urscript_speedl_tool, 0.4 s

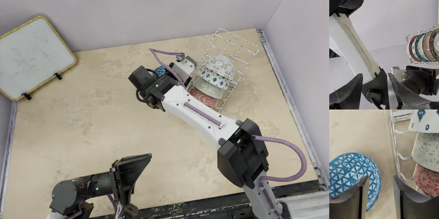R 48 625 361, 54 43 72, 75 15 -65, 31. L -51 515 59, 98 -8 18, 2 94 35, 32. Camera 738, -1 93 37, 100 1 0

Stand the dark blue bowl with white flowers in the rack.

speedl(in_tool([-0.023, 0.002, 0.021, -0.03, -0.03, 0.07]), a=5) # right
rq_move(160) # right
speedl(in_tool([0.000, 0.000, 0.000, 0.00, 0.00, 0.00]), a=5) # left
rq_move(161) # left
